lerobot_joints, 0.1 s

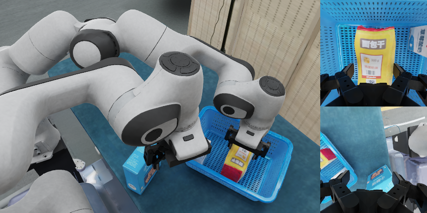R joints -1 -52 5 -161 4 109 58, 279 -228 313, 0 -1 -100, -98 21 0, 85. L joints -23 54 -26 -71 24 119 57, 569 -244 107, 0 0 -100, -43 90 0, 76. Camera 60 -496 947, 35 53 -77, 83 -55 0
{"right_j1.pos": -1.1, "right_j2.pos": -52.2, "right_j3.pos": 5.0, "right_j4.pos": -160.9, "right_j5.pos": 4.0, "right_j6.pos": 108.8, "right_j7.pos": 57.9, "right_grip.pos": 100, "left_j1.pos": -23.4, "left_j2.pos": 53.7, "left_j3.pos": -26.4, "left_j4.pos": -70.7, "left_j5.pos": 24.1, "left_j6.pos": 118.8, "left_j7.pos": 57.5, "left_grip.pos": 89}

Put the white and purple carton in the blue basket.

{"right_j1.pos": 0.2, "right_j2.pos": -50.4, "right_j3.pos": 7.1, "right_j4.pos": -161.5, "right_j5.pos": 5.8, "right_j6.pos": 111.3, "right_j7.pos": 60.1, "right_grip.pos": 100, "left_j1.pos": -22.3, "left_j2.pos": 50.1, "left_j3.pos": -27.2, "left_j4.pos": -72.0, "left_j5.pos": 22.9, "left_j6.pos": 116.3, "left_j7.pos": 58.3, "left_grip.pos": 89}
